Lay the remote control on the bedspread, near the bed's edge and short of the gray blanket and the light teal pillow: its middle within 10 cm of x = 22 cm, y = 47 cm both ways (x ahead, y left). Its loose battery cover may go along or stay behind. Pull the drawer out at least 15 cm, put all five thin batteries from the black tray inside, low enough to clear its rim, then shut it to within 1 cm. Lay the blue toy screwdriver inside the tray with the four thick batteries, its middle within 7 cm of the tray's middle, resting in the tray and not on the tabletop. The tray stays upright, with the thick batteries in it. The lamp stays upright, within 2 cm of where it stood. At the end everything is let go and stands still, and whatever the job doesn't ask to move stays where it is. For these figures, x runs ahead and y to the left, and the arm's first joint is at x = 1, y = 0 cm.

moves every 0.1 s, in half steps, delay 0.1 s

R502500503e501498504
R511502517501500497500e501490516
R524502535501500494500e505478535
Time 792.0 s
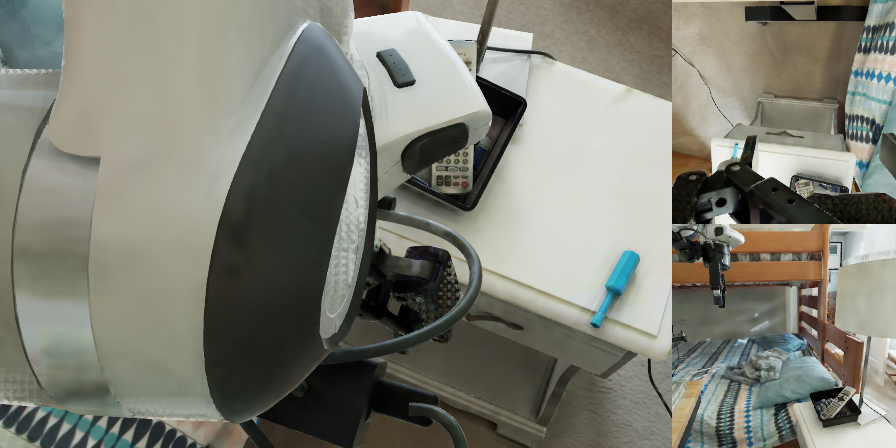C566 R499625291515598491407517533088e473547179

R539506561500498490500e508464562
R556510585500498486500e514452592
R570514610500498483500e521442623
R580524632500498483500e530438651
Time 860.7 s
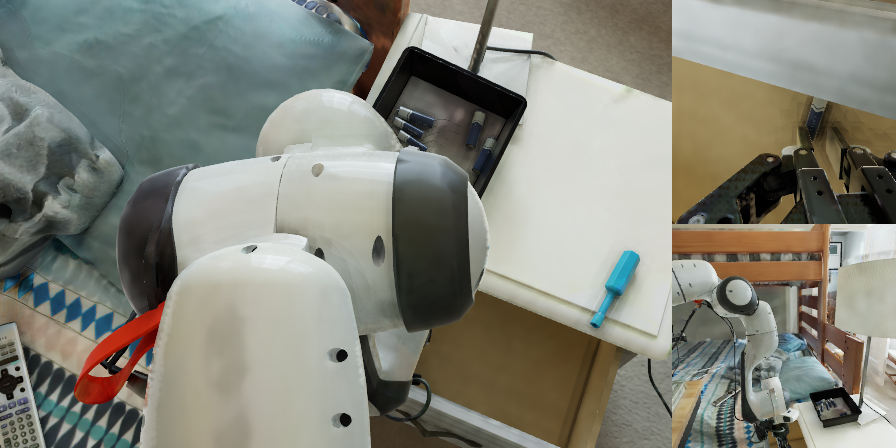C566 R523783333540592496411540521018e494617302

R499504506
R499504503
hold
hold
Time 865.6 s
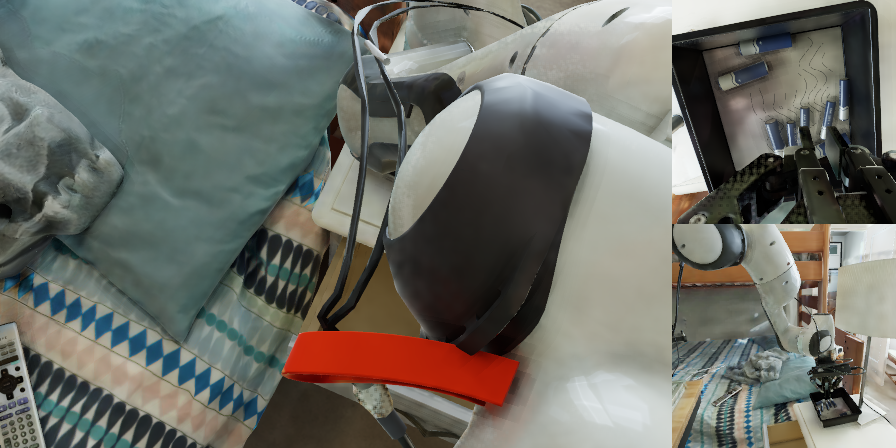C566 R527721383502599513440511421016e530584283

R506490501
R504494499
hold
hold
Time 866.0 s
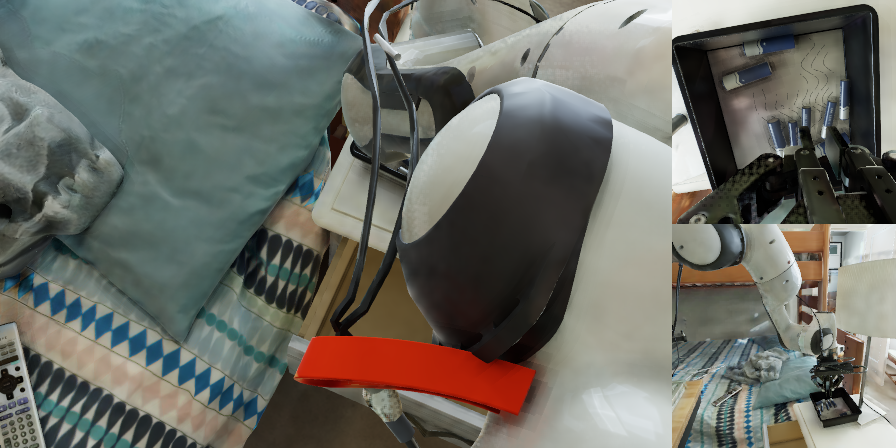C566 R528719383501599512441510420016e531584283

hold
hold
hold
hold
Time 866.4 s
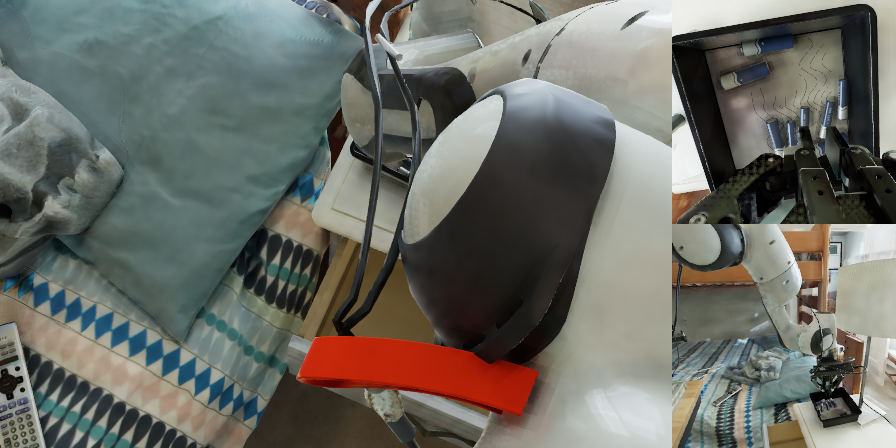C566 R528719383501599512441510420016e531584283

hold
R500528507
R499552516
R499566520
R502574521
R504568519
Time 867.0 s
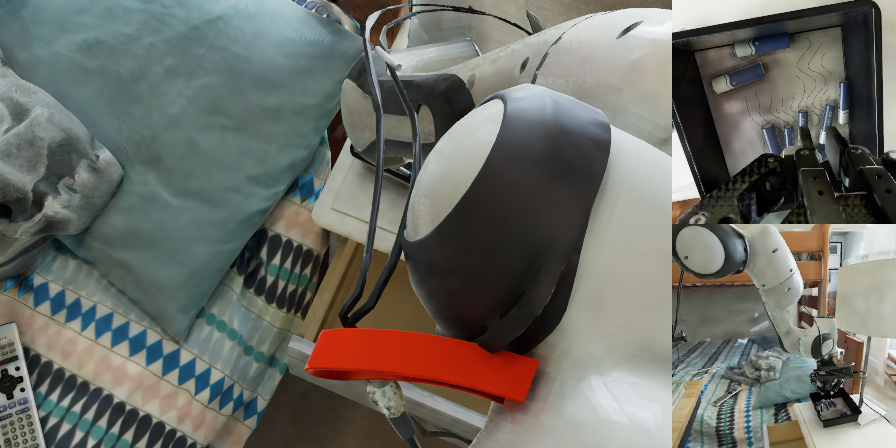C566 R527725383499599510440508420016e532588284

R505556518507498495500
R505544518507498495500
R507534517507498495500
R507522517505498494500
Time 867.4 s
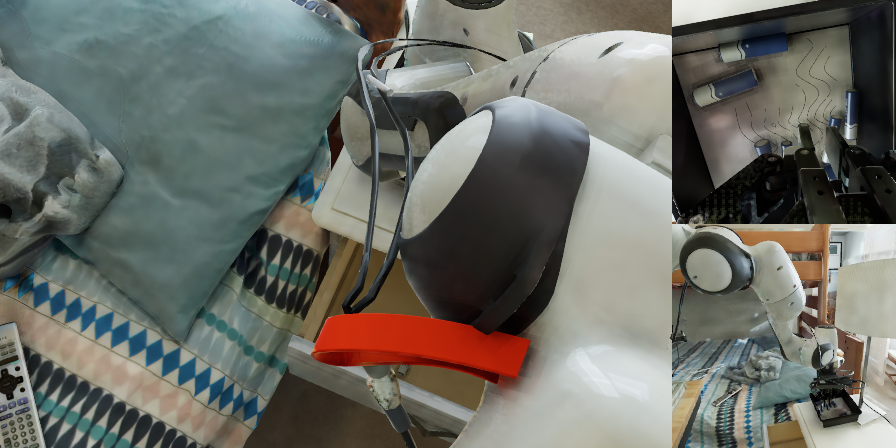C566 R527733383499600510440507420016e532594287

R507518517507498493500
R506516515507498493500
R505518514507498495500
R505518514507498495500
